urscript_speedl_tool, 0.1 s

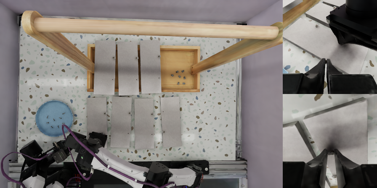R -149 863 -198, -5 98 -20, -96 1 27, 13. L -238 832 -196, 83 18 52, 53 -2 -85, 5. Camera 900, 5 100 1, 100 -5 0

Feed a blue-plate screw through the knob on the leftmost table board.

speedl(in_tool([0.000, 0.000, 0.000, 0.00, 0.00, 0.00]), a=5) # right
rq_move(235) # right
speedl(in_tool([0.000, 0.000, 0.000, 0.00, 0.00, 0.00]), a=5) # left
rq_move(255) # left
